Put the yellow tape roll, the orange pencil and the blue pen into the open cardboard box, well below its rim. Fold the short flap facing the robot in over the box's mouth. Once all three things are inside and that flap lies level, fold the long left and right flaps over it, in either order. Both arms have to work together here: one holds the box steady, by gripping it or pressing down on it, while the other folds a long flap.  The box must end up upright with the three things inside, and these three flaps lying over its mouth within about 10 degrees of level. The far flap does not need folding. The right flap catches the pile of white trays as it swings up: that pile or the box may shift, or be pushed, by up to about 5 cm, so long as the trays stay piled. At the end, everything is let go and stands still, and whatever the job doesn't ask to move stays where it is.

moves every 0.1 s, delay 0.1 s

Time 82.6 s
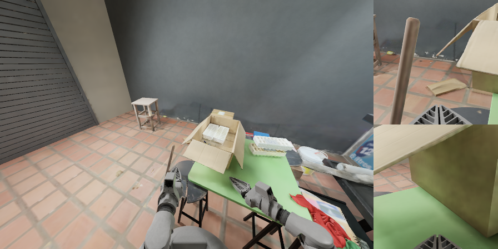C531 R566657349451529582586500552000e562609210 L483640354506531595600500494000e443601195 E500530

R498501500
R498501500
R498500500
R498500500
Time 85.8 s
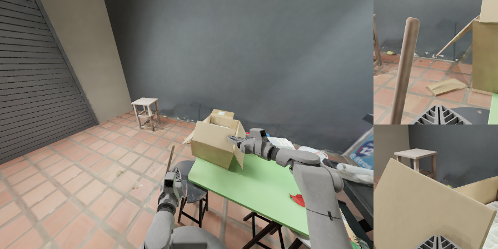C531 R565605387457530585589499546000e570613245 L483640354506531595600500494000e443601195 E500530

R510500508
R511505508502500501500
R508505506
R508507505502499501500
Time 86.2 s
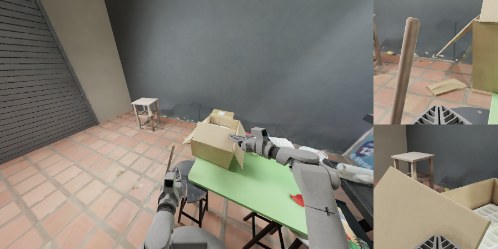C531 R568606390457528586589499545000e570613248 L483640354506531595600500494000e443601195 E500530

R508508505
R510510506502500502500
R509509506502500502500
R507506504
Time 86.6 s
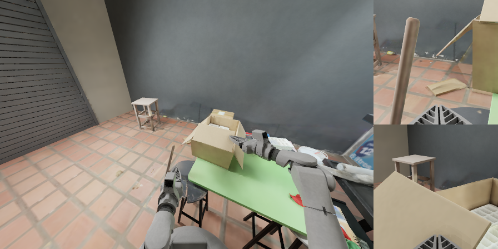C531 R571610392456526586589499546000e570613248 L483640354506531595600500494000e443601195 E500530

R506505503502500501500
R508507505503499501500
R510510505
R510510505502500502500
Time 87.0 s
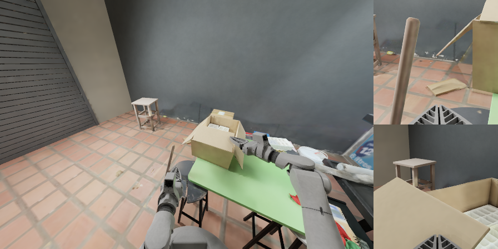C531 R573614394454523586588499547000e570613249 L483640354506531595600500494000e443601195 E500530

R507505504
R506505503
R506505503502499501500
R506506503
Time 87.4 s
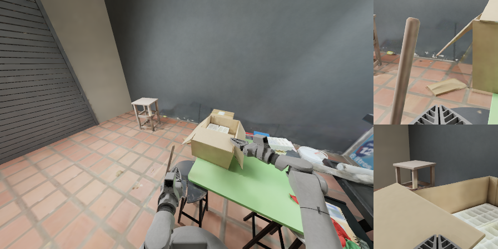C531 R575616395454522586588499547000e570613249 L483640354506531595600500494000e443601195 E500530

R506506503
R505505503
R505505502501500501500
R505504502
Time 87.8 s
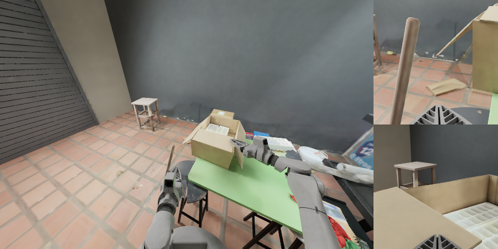C531 R576620396453520586588499548000e571613251 L483640354506531595600500494000e443601195 E500530

R505503502
R505503502
R504503501502500501500
R504502501
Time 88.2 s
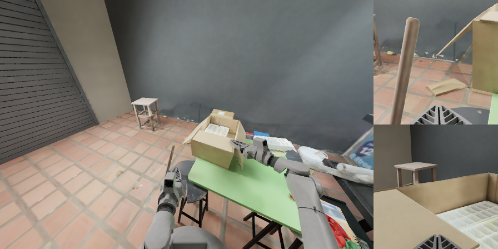C531 R577622397452519586587499549000e571613251 L483640354506531595600500494000e443601195 E500530

R504502501
R504501501
R504500501
R503500501
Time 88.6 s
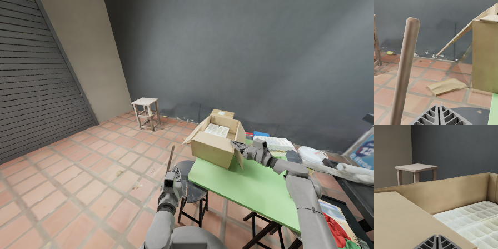C531 R577624397452518586587499549000e571613252 L483640354506531595600500494000e443601195 E500530

R503500500
R504501500
R504501501
R504501501
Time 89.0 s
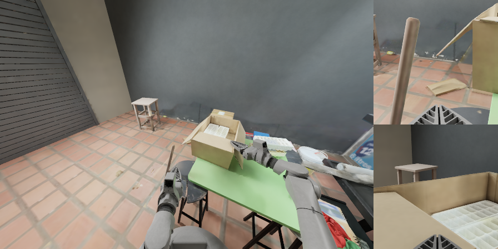C531 R578625397452518586587499549000e571613252 L483640354506531595600500494000e443601195 E500530

R503500501
R504501500
R504502500501500501500
R504502500
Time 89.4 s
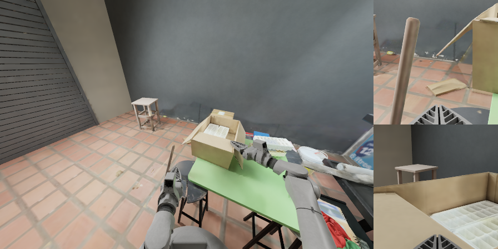C531 R578625398452517586587499549000e571613252 L483640354506531595600500494000e443601195 E500530

R504503501
R505504501
R505505500
R505505500
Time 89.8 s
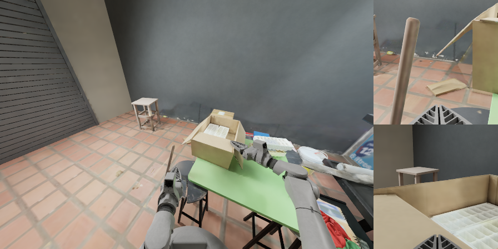C531 R578625398451516586587499550000e571612253 L483640354506531595600500494000e443601195 E500530

R504504500
R504504499
R505505499e505500497
R505505500
R504505499
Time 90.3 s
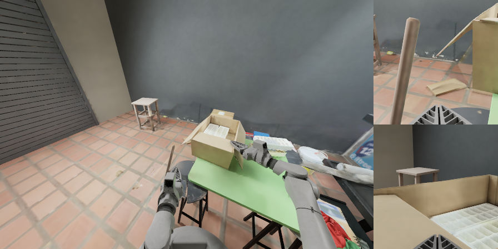C531 R578625398451516586587499550000e571612253 L483640354506531595600500494000e443601195 E500530

R504504499
R504504500
R504505500 L501501502e501502503
R504505500 L505506508501499499500e502506510
R503504500 L511512517e503513521
R503504500 L517516527501500497500e503518532
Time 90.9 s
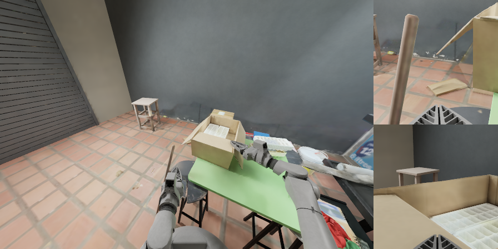C531 R578625398451516586587499550000e572612253 L484641355505531595600500494000e443602196 E500530

R504505500 L519518536501500496500e504521542
R504505500 L520520543501499497500e505521551
R503504500 L521520550501498498500e506520560
R503504500 L519518556501498498500e506517566
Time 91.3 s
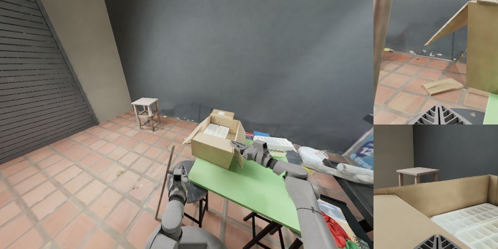C531 R578625398451516586587499550000e572612253 L492652369506531595600496495000e445610215 E500530

R503505500 L516515561501498499500e506512570
R503505500 L511511563500497500500e506506572
R504504500 L506507563500496500500e506500572
R503504500 L499501563501496501500e505494570
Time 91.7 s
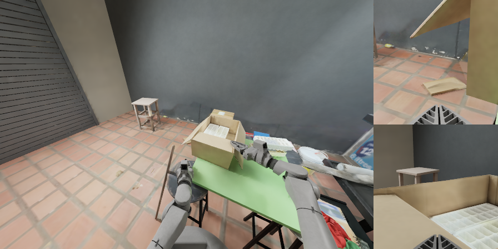C531 R578625398451516586587499550000e572612253 L497660388503533594600495498000e447614238 E500530

R503505500 L494497560501495502500e505489565
R503504500 L490493555501495503500e506486559
R503504500 L489490548501495502500e505484551
R503505500 L488489539501495502500e504485541
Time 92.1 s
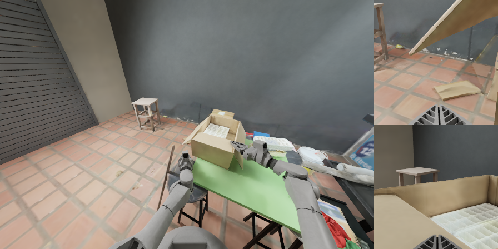C531 R578625398451516586587499550000e572612253 L495662411495533594600498506000e449610264 E500530

R503504500 L489489530501496502500e503487530
R503504500 L494492518e501492518
R503505500 L499495508e500496508
R503504500 L500498502
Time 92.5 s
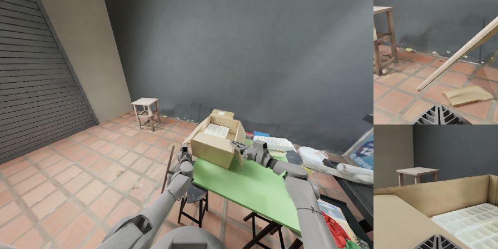C531 R578625398451516586587499550000e572612253 L491660421490533594599501510000e450606275 E500530

R503504500
R503505500
R503504500
R503504500
R503504500
R503505500
R503505500
R503504500 L497489502500498500500
R503504499 L494479504501495500500
R503504500 L490465506501492500500
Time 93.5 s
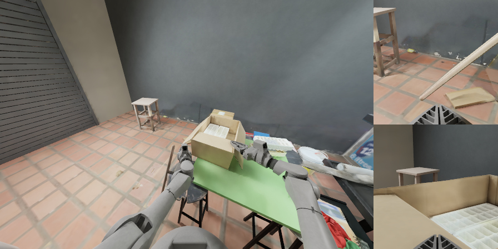C531 R578625398451516586587499550000e572612253 L490658422489532594599501511000e450606276 E500530

R503504500 L489457507501491500500
R503504500 L490450507503491500500
R503504499 L490449506503492501500
R503504499 L493449503502494501500
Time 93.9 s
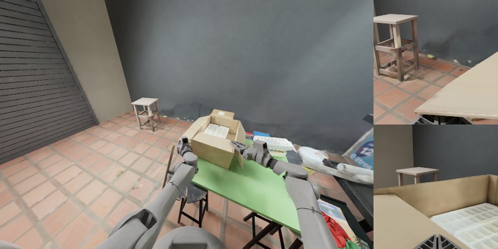C531 R578625398451516586587499549000e572612253 L485641424476530592597500525000e453605277 E500530

R503504500 L496447500503497501500
R503504500 L503448496503502501500
R503504499 L508451492502505501500
R503504499 L520461487501511501500
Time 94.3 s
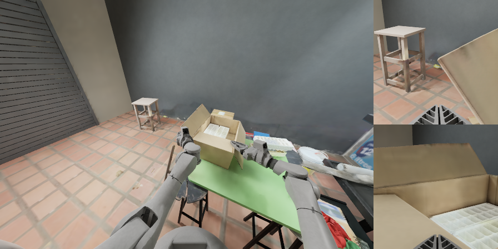C531 R578625398451516586587499549000e572612253 L485621423474527593596500527000e454605277 E500530

R503504499 L531470484499517500500e488508485
R502504499 L534475482498520500500e485507487
R502504499 L532477482498519500500
R503504499 L524485486499514500500
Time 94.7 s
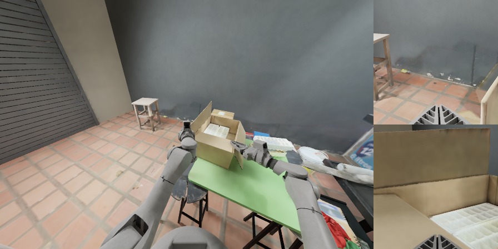C531 R578625398451516586587499549000e572612253 L497608417497528596600500503000e449607273 E500530

R502504499 L514492491499509501500
R502504499 L511497494499507501500
R502504499 L511496494499507500500
R502504499 L511494494499507500500
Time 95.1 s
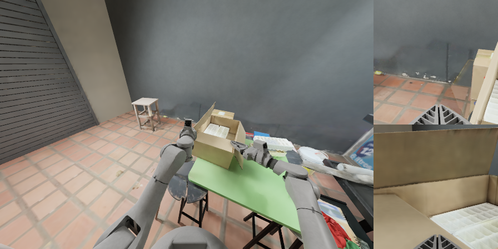C531 R578625398451516586587499549000e572612252 L504604413510529595599500490000e445607273 E500530

R502504499 L507496496500505500500
R502504499 L508501497499504500500
R502504499 L510505496499505500500
R502504499 L509504496499505501500
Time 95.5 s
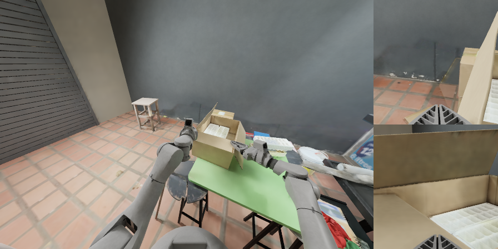C531 R578625398451516586587499549000e572612252 L508604412517530594598500482000e443607274 E500530

R502504499 L508505496499505501500
R502504499 L511507495498506500500
R502504499 L511509495498506500500
R502504499 L510508495499506501500
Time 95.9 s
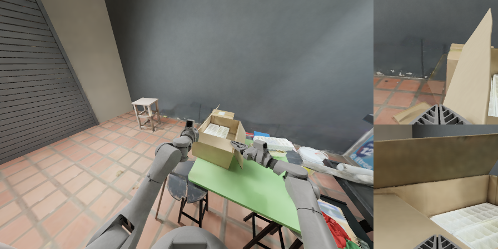C531 R578625398451516586587499549000e572612252 L512606410523532592597500476000e440606274 E500530

R502504499 L510508495499506501500
R502504499 L512508495498506501500
R502504499 L512509495498506501500
R502504499 L512510495498506501500
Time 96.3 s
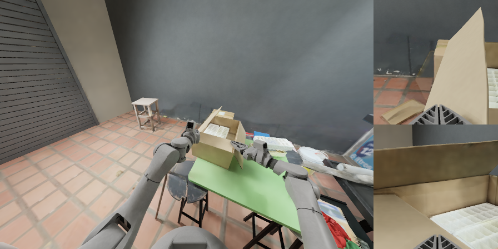C531 R578625398451516586587499549000e572612252 L517609408531534589594500467000e437606275 E500530

R502504499 L511511495498505501500
R502504499 L510511495499505500500
R502504499 L509513495499505500500
R502504499 L507514495498504501500
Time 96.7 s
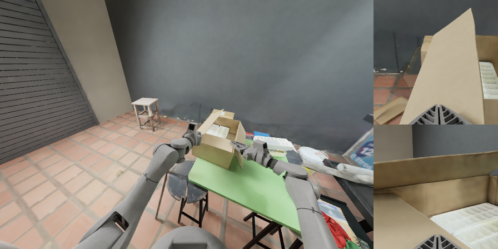C531 R578625398451516586587499549000e572612252 L521612406537535586592500460000e435605275 E500530

R502504499 L505510496
R502504499 L504509497499502500500
R502504499 L504511497499502500500
R502504499 L504512497
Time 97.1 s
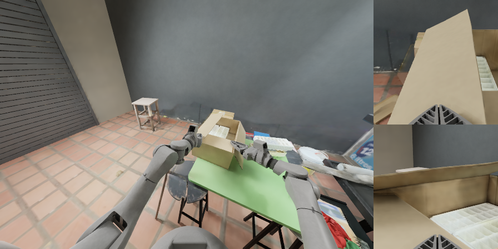C531 R578625398451516586587499549000e572612252 L523615405539536584591500458000e434605275 E500530

R502504499 L504511497499502501500
R502504499 L503510497
R502504499 L501509498499502500500
R502504499 L502507498
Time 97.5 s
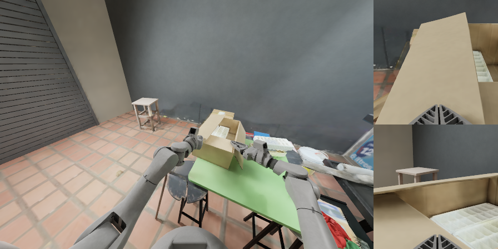C531 R578625398451516586587499549000e572612252 L525619404541538583589500455000e433605275 E500530

R502504499 L501508499
R502504499 L501507498500501501500
R502504499 L502508498
R502504499 L501507499
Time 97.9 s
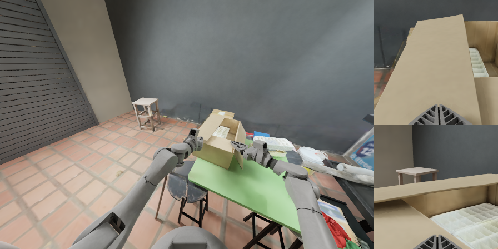C531 R578625398451516586587499549000e572612252 L526621404543538582589500454000e432605275 E500530

R502504499 L500506499499501500500
R502504499 L499505499
R502504499 L499505500
R502504499 L500505499
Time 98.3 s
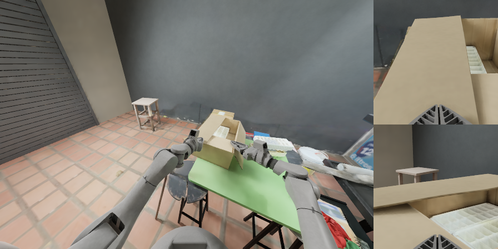C531 R578625398451516586587499549000e572612252 L526622403543538582588500453000e432604275 E500530

R502504499 L501504499
R502504499 L501505498
R502504499 L501505499
R502504499 L500505499500501501500
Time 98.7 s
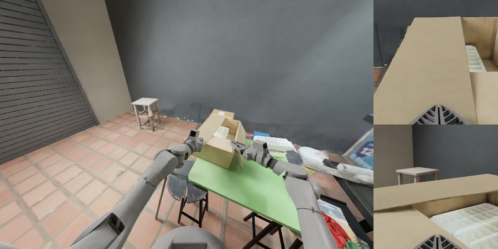C531 R578625398451516586587499549000e572612252 L527623403544538582588500453000e432605274 E500530

R502504499 L500505499
R502504499 L500506498
R502504499 L501507498
R502504499 L501507498
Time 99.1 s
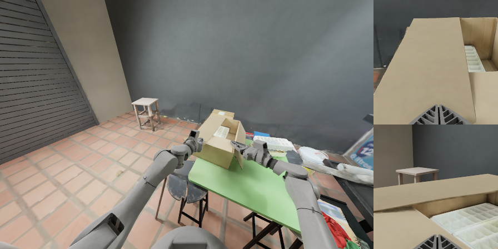C531 R578625398451516586587499549000e572612252 L527623403544538582588500453000e431604274 E500530

R502504499 L500508498498501501500
R502504500 L500509497
R502504499 L500509497
R502504499 L500509497
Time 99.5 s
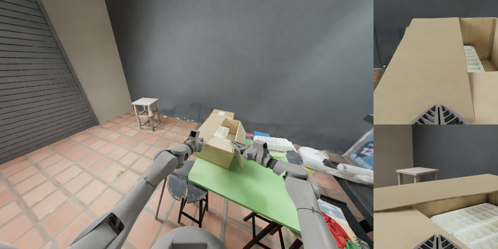C531 R578625398451516586587499549000e572612252 L527623403544538581588500452000e431604275 E500530

R502504499 L500509497
R502504499 L500509497
R502504500 L500509497
R502504500 L500509497
R502504499 L500509497
R502504499 L500509497
R502504499 L500509497
R511497493 L500509497
R519490486498501499500 L500509497
R531480477498503499500 L500509497
R535472472498503499500 L500509497
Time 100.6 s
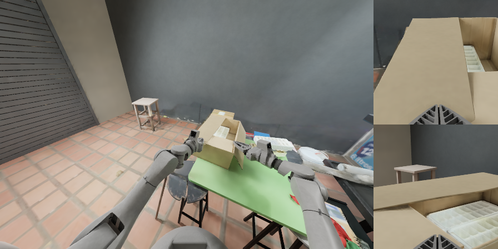C531 R584622395453518586588499548000e574612250 L527624403544538581588500452000e431604275 E500530

R537471469497502499500 L500509497
R537470469497502499500 L500509497
R537470469497502499500e531492479 L500509497
R536470469497502498500e533489478 L500509497
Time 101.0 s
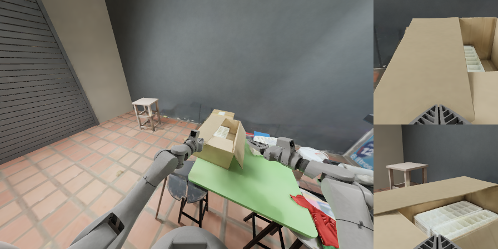C531 R599610383456521588590500545000e582611244 L527624403544538581588500452000e431604275 E500530

R523484481498502498500 L500509497
R506495493 L500509497
L500509497
L500509497
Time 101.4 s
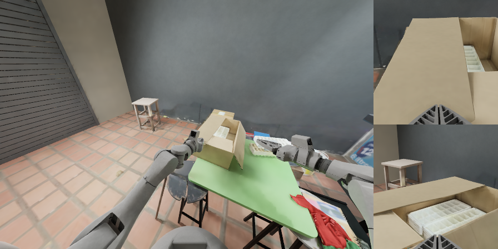C531 R606605377459524588590499543000e589609240 L527624403544538581588500452000e431604275 E500530

L500509497
L500509497
L500509497
L500509497
L500509497
R502504500e499501500 L500509497
R506515500501501500500e495502499 L500509497
R511530500501502500500e488505497 L500509497
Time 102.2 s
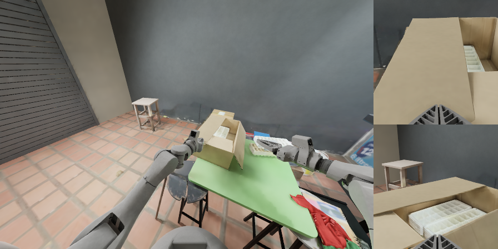C531 R607605377459523588590499543000e588609240 L527624403544538581588500452000e431604275 E500530

R513548498500503500500e483506496 L500509497
R508561494500503500500e478507495 L500509497
R501571489500503500500e474508494 L500509497
R491575484e473507495 L500509497
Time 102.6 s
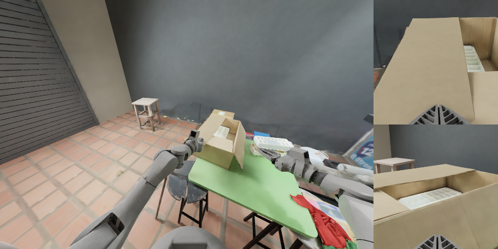C531 R612620376462522590592499539000e583611239 L527624403544538581588500452000e431604275 E500530

R482575481e474506495 L500509497
R474570479499499500500e476505496 L500509497
R471560479e478503497 L500509497
R472546482498498500500e483502497 L500509497
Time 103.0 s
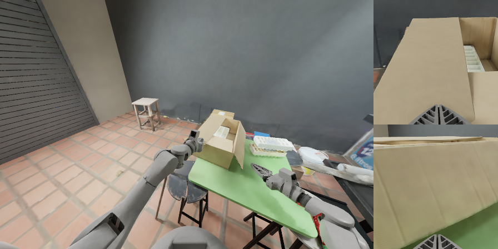C531 R606651368464522590593498538000e573613236 L527624403544538581588500452000e431604275 E500530

R479529488e489501498 L500509497
R489512495e496501500 L500509497
R494505499 L500509497
R496502500 L500509497
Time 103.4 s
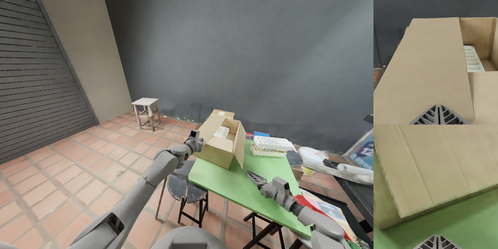C531 R600661364463523590592499539000e568614236 L527624403544538581588500452000e431604275 E500530

R497502500 L500509497
R497502500 L500509497
R497502500 L500509497
R497502500 L500509497
L500509497
L500509497
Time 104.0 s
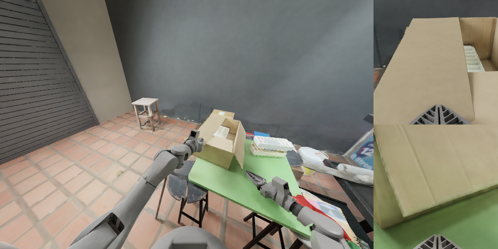C531 R599661364462524590592499539000e568614236 L527624403544538581588500452000e431604275 E500530

L500509497
L500509497
R498500503 L500509497
R496500505 L500509497
R493500509 L500509497
R492499511 L500509497
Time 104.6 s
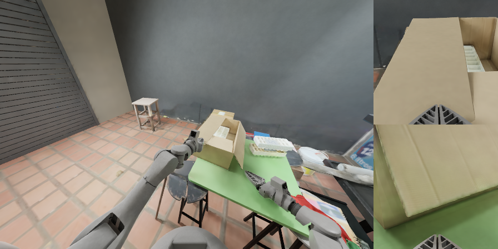C531 R598662364462524589592499540000e568614236 L527624403544538581588500452000e431604275 E500530

R491498512e502500498 L500509497
R492498513e503500498 L500509497
R495500510 L500509497
R494499511 L500509497
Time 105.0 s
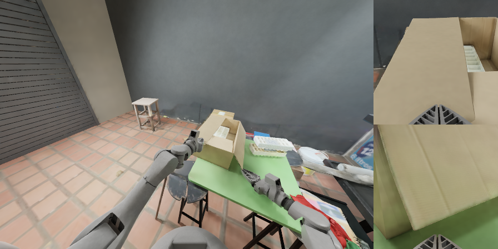C531 R593662369462524589592499540000e567614236 L527624403544538581588500452000e431604275 E500530

R492497512 L500509497
R493495511 L500509497
R501487505 L500509497
R509479499 L500509497
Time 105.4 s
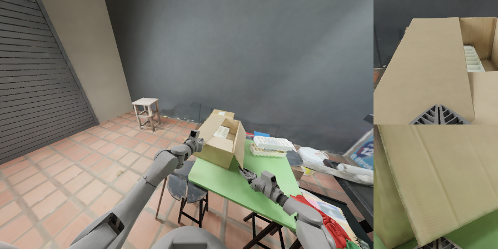C531 R590660372462524589592499540000e566614236 L527624403544538581588500452000e431604275 E500530

R518474492 L500509497
R522469489 L500509497
R518461491 L501509497
R512456494e514497483 L500509497
